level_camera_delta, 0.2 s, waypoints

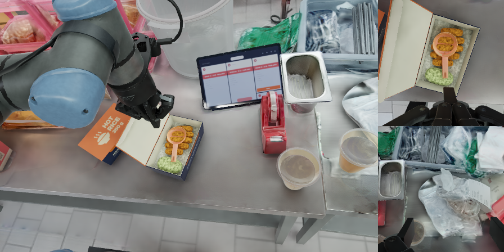R 375 268 275, 9 87 48, 99 -2 -14, 87. L -184 486 323, 0 100 0, 99 0 -10, 0. Camera 689, -18 84 52, 98 21 0

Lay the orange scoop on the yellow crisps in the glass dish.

L501526505
